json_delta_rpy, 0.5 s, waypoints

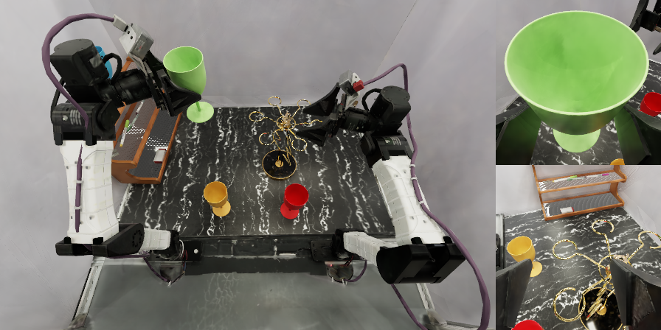R 288 -141 405, 34 94 -1, 94 -35 -4, 88. L 293 156 523, 53 -84 -9, -85 -53 -2, 73. Camera -126 8 851, 51 2 -86, 0 -100 -3

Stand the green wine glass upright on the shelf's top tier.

{"right": {"position": {"x": -0.8, "y": 0.5, "z": 7.0}, "rotation": {"roll": -0.1, "pitch": -1.8, "yaw": 0.6}}, "left": {"position": {"x": 37.5, "y": 72.7, "z": -21.3}, "rotation": {"roll": 1.1, "pitch": 4.4, "yaw": 20.2}, "grip": 0.65}}
